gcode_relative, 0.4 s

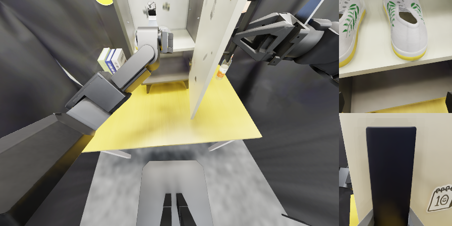R 487 -140 502, 27 96 1, 96 -27 0, 28. L 716 76 385, 87 -3 -48, -4 -100 0, 99. Base. Camera 220 26 601, 51 0 -86, -2 -100 -1

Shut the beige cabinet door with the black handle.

T1 G91 G1 X0.4 Y1.7 Z0.2 A0.2 B0.0 C-0.2 S0.0
T2 G91 G1 X-39.4 Y23.2 Z-4.3 A0.1 B1.1 C-1.8 S100.0
